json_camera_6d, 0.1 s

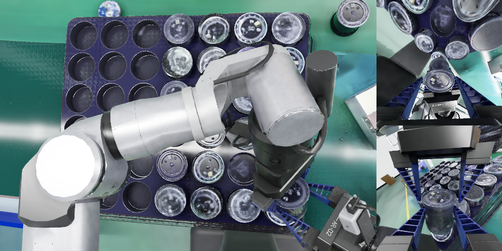R 192 137 659, -76 -43 48, 62 -71 34, 63. L 185 122 637, 23 56 79, 70 -66 26, 87. Camera 901, -16 -7 -98
{"right": {"position": [0.192, 0.137, 0.659], "rotation": [-0.191, -0.558, -0.807, 0.617, -0.708, 0.343], "gripper": 0.063}, "left": {"position": [0.185, 0.122, 0.637], "rotation": [-0.674, -0.496, 0.548, 0.701, -0.662, 0.263], "gripper": 0.087}}

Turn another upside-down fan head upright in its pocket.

{"right": {"position": [0.191, 0.137, 0.659], "rotation": [-0.191, -0.559, -0.807, 0.618, -0.707, 0.344], "gripper": 0.050}, "left": {"position": [0.185, 0.122, 0.639], "rotation": [-0.675, -0.500, 0.542, 0.700, -0.666, 0.257], "gripper": 0.055}}
